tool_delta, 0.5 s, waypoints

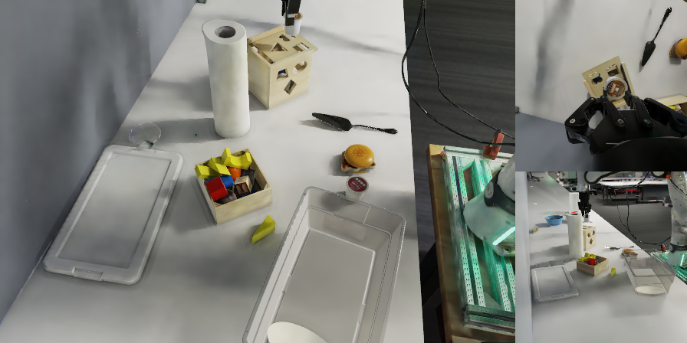R 78 506 906, 0 100 -1, 15 -1 -99, 43. Camera 725, 0 78 63, 100 -1 0

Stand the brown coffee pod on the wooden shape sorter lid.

R495490503501500500476
